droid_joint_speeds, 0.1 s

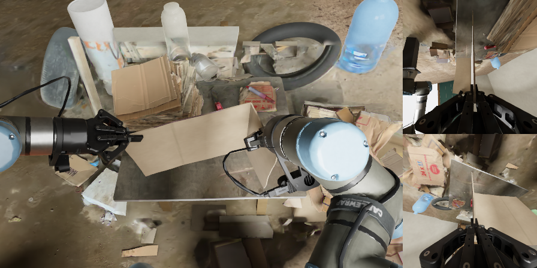R joints -29 -69 -127 -39 61 207, 441 -44 322, 65 21 -73, -39 92 -9, 4. L joints -43 -69 -118 -115 35 -37, 422 243 326, 40 -76 -51, 92 32 24, 4. Camera 0 6 864, 62 13 -77, 8 -99 -10

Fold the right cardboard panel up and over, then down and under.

[0.04, -0.09, 0.05, -0.03, -0.13, 0.33, 1.00, 0.03, 0.20, -0.15, 0.13, -0.08, -0.22, 1.00]
